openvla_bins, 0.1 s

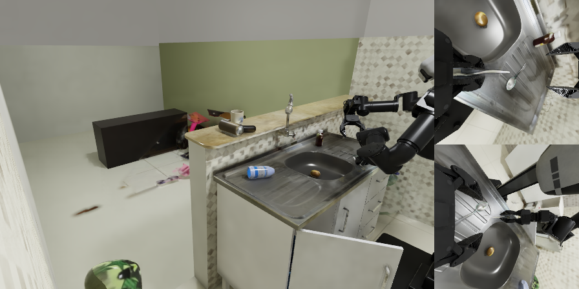R 871 -39 1611, -10 89 -44, -99 -5 13, 92. L 852 116 1508, 11 47 87, 98 6 -16, 16. Camera 1346, 0 -93 -36

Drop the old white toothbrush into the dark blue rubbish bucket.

128 128 128 128 128 128 254 128 127 128 128 128 128 0
